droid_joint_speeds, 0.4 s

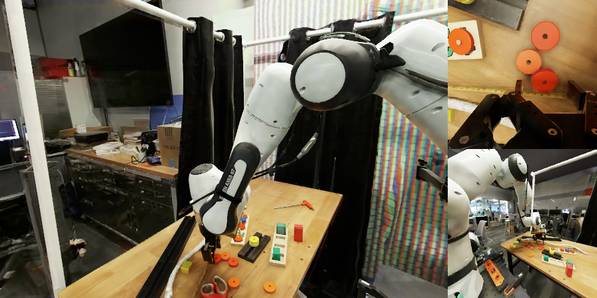R joints 15 43 -7 -109 -15 155 -8, 627 72 33, 9 -18 -98, -51 84 -20, 58. Camera 108 480 561, 72 -65 -22, -68 -73 -5

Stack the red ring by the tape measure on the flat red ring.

[0.00, 0.00, 0.00, 0.00, 0.03, 0.01, -0.02, 0.29]
